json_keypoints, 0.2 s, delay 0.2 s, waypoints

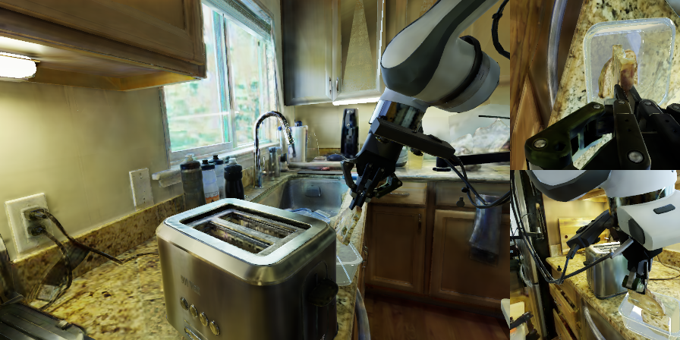R 416 -164 164, 35 17 -92, 84 38 39, 7. Camera 315 396 350, 52 -83 -18, -85 -52 -6
{"arm": {"points": [374.0, -184.5, 274.8, 404.2, -169.6, 158.8, 427.1, -159.1, 169.3]}}

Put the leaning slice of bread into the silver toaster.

{"arm": {"points": [368.3, -181.2, 278.1, 397.9, -167.7, 161.8, 420.7, -157.6, 171.8]}}
